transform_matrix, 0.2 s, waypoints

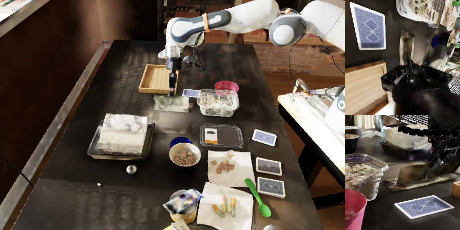R 666 -354 44, 18 54 -82, 24 79 57, 9. Camera 901 649 770, -18 -75 -64, -97 23 0
matrix: -0.952 0.243 0.185 0.666 0.305 0.786 0.539 -0.354 -0.014 0.569 -0.822 0.044; gripper: 0.009

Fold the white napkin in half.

matrix: -0.950 0.264 0.169 0.658 0.313 0.798 0.515 -0.357 0.000 0.542 -0.841 0.039; gripper: 0.000
